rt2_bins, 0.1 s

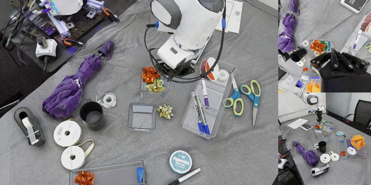R 637 -55 170, -12 -8 -99, 78 61 -14, 3. Camera 832 -431 847, -31 34 -89, 75 66 0

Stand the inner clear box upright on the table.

0 126 134 128 128 128 128 255
